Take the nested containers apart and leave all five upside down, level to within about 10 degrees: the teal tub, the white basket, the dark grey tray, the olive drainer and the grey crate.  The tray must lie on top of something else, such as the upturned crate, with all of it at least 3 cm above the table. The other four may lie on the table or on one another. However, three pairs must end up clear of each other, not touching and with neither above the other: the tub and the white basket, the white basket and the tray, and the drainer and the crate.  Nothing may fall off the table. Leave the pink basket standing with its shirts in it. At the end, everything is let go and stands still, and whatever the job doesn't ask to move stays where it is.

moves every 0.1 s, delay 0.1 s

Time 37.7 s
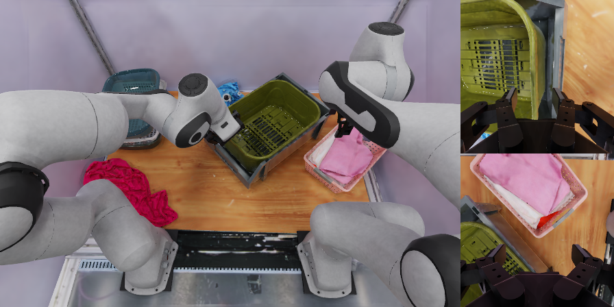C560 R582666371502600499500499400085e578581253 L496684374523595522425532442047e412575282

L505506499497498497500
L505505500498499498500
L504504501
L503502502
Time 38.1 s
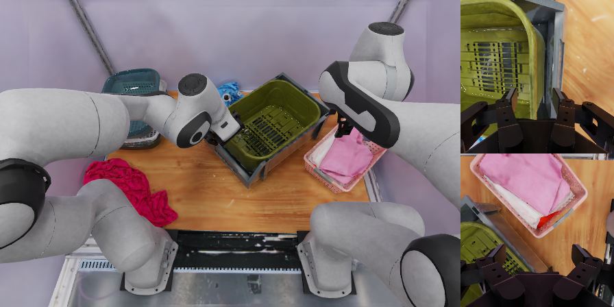C560 R582666371502600499500499400085e578581253 L496686373524595520426531441047e413574283

L502500502
L501499502
L500498501
L500498501
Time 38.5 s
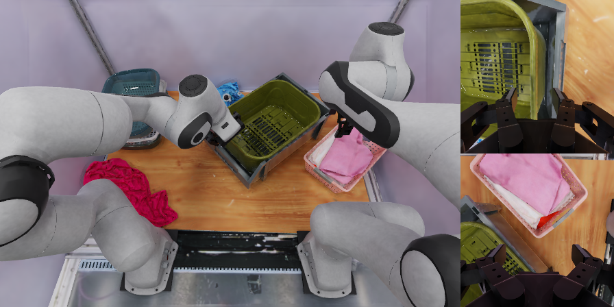C560 R582666371502600499500499400085e578581253 L497686374525595520426532441047e414574284

L500498501
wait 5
L502508501
L505517503
L507524504
L508527505
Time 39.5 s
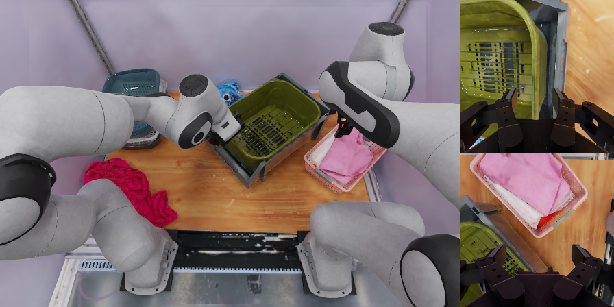C560 R582666371502600499500499400085e578581253 L498688375525595521426532441047e415574286

L507527504
L505519503
L505515503
L505510503
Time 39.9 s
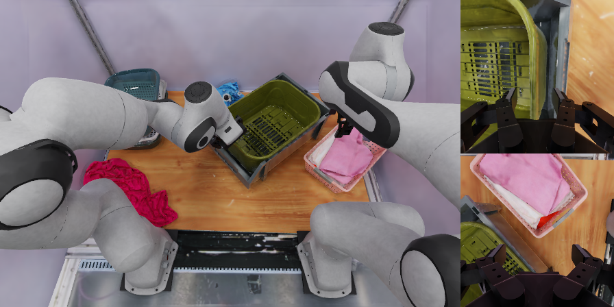C560 R582666371502600499500499400085e578581253 L499694375524595520426531441047e420573290

L505509503
L506509503
L506510503
L506511503
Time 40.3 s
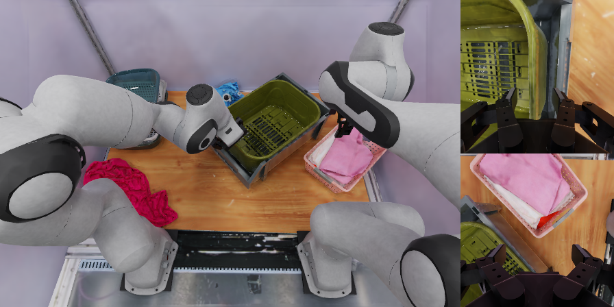C560 R582666371502600499500499400085e578581253 L499697376524595520426531441047e423573293

L505508503
L504506502
L504503502
L503501501
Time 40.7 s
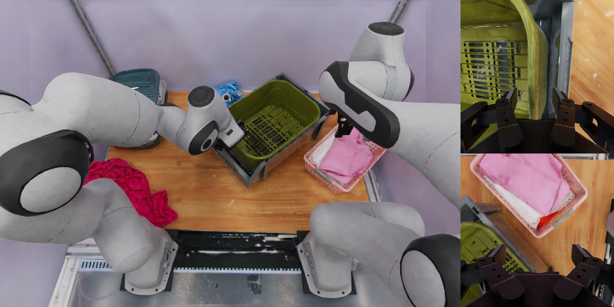C560 R582666371502600499500499400085e578581253 L500699376524595520426531441047e424573294

L503501501
L503501501
L503501500
L502501500
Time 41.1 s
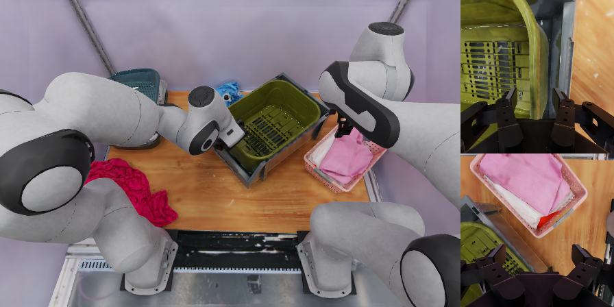C560 R582666371502600499500499400085e578581253 L500699377524595520426532441047e425573295

hold
hold
hold
hold
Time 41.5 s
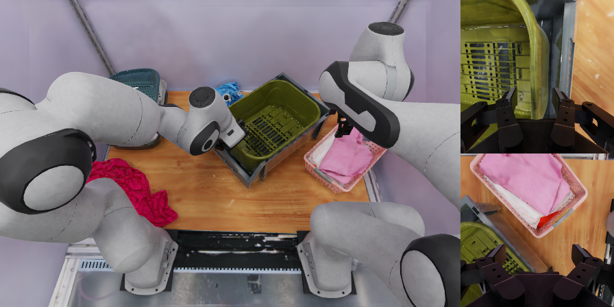C560 R582666371502600499500499400085e578581253 L501699377524595520426532441047e425573295

hold
L500500500500499499460
L500500500500499500460
L500500500500500500460
L499500499500500500469
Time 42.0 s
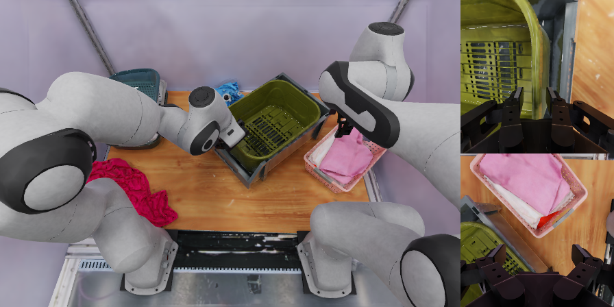C560 R582666371502600499500499400085e578581253 L501699377525595520426532441015e425573295

L499500499500500500485
L500499500500500500490
L501496500500500499491
L501496500500500499491
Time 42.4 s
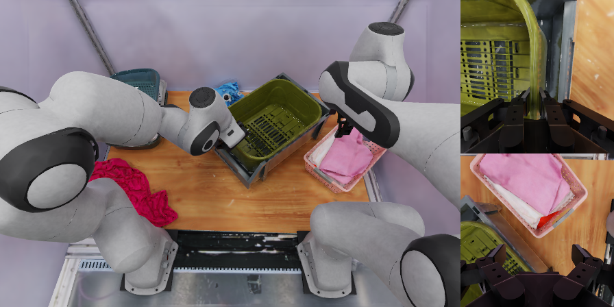C560 R582666371502600499500499400085e578581253 L500700377524595520426531440009e426573296

L501496500500500499491
L501496500
L501496500
L501496500
L501496500
R504500495 L508496504
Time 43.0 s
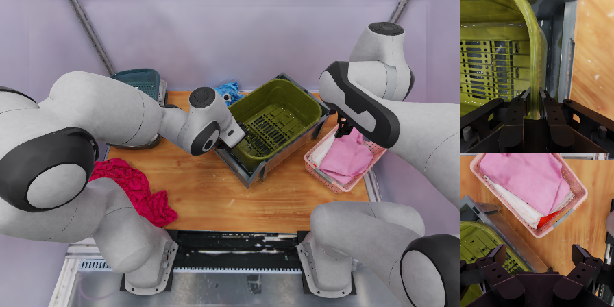C560 R582666371502600499500499400085e578581253 L501700377524595520426531440009e426573296

R509500490 L516496508500499500491
R509500490 L523497512
R508500490 L527499516500498500491
R507499491 L531503517500497501491
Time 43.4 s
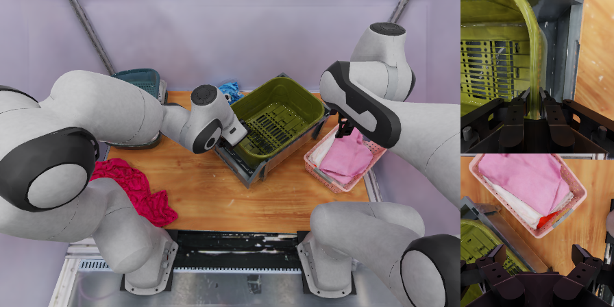C560 R582666370501600499499499400085e578581253 L504697379526595520427533440009e427573297

R506499492 L532505517500496501491
R505499493 L533507517500496501491
R505500493 L534506518500496501491
R505500494 L533505519500496501491
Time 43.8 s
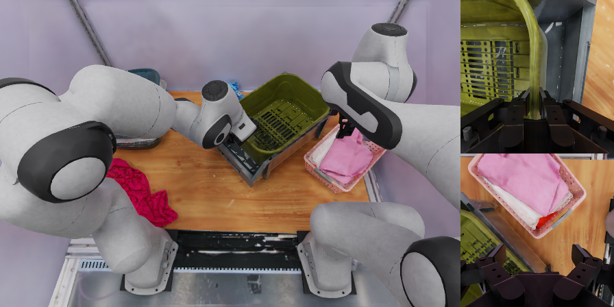C560 R583666369501600499499499400085e578582252 L510698382525595521427533439009e432574300

R505500495 L530504518500496501491
R503499497 L527504516500496501491
L520504512500496501491
L517504511500497500491
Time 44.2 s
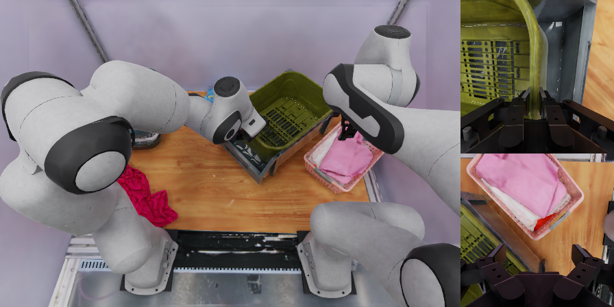C560 R584666368502600499500499400085e578583250 L518698386524595521428532438009e438575303

L514504510500497500491
L514503509500497500491
L515503509500497500491
L516503509499496500491
